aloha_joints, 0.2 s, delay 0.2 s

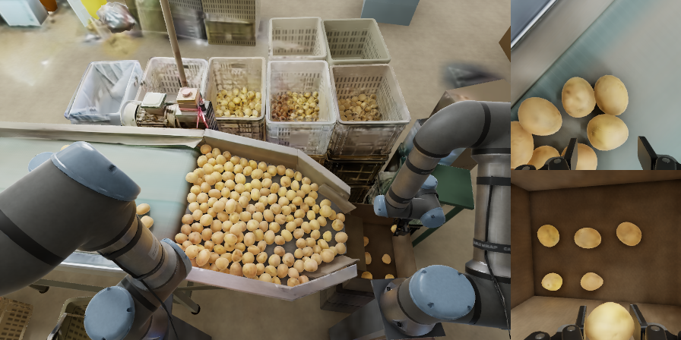R joints -100 -148 -127 -7 92 -89, 341 -570 -275, -20 7 -98, 96 -19 -21, 42. L joints -42 -89 -137 -44 90 -77, 341 565 45, 0 0 -100, 82 57 0, 59. Camera -123 36 950, 56 -1 -83, -6 -100 -3
[-0.730, -1.547, -2.400, -0.765, 1.569, -1.345, 0.67, -1.737, -2.577, -2.219, -0.124, 1.607, -1.553, 0.48]

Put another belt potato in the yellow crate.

[-0.736, -1.674, -2.449, -0.588, 1.570, -1.350, 0.67, -1.701, -2.965, -1.954, 0.001, 1.481, -1.508, 0.02]
